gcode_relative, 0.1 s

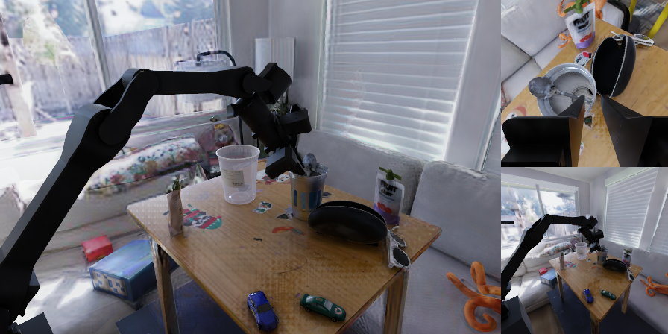R 572 -77 145, 50 -35 -79, -76 -62 -21, 20. Camera 52 -456 404, 64 67 -37, 71 -70 -3

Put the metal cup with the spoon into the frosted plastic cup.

G91 G1 X4.6 Y-3.7 Z-6.6 A0.0 B0.0 C0.0 S21.7
